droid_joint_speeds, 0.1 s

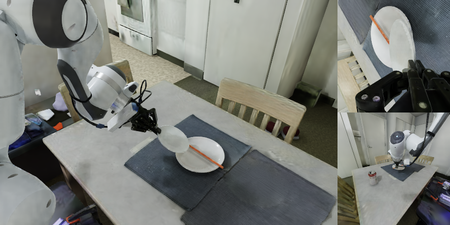R joints 18 20 11 -131 -75 131 49, 524 142 123, 45 -54 -71, -46 54 -71, 4. Camera 28 -430 783, 56 57 -60, 72 -70 0

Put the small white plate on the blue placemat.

[-0.08, -0.05, -0.07, -0.07, 0.01, 0.02, 0.02, 1.00]
